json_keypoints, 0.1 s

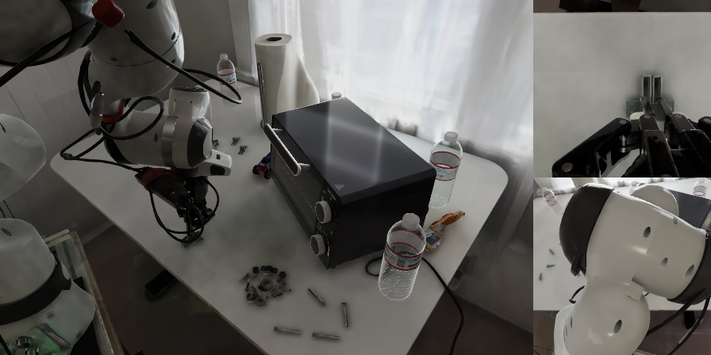R 299 90 21, -23 -7 -97, -29 96 0, 11. Camera 190 -541 647, 35 70 -62, 86 -51 -9
{"arm": {"points": [326.9, 98.7, 137.1, 303.3, 75.4, 20.8, 294.3, 104.9, 20.8]}}

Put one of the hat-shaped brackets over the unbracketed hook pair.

{"arm": {"points": [327.1, 99.0, 135.5, 301.8, 81.0, 19.1, 295.9, 100.4, 19.2]}}
